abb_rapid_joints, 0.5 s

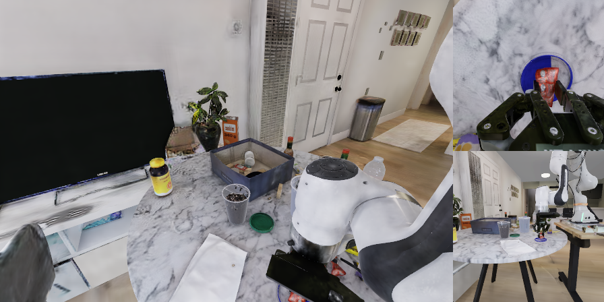R joints 37 29 -5 -139 7 170 101, 402 240 30, 0 0 -100, 97 25 0, 30. Camera 334 529 529, 65 -61 -45, -70 -72 -3
MoveAbsJ [37.4,29.4,-5.4,-139.3,6.6,169.9,101.3], vmax, fine, tool0;
g_MoveTo 29.6;

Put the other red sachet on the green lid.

MoveAbsJ [38.1,26.2,-6.2,-140.7,6.1,168.1,101.6], vmax, fine, tool0;
g_MoveTo 46.2;
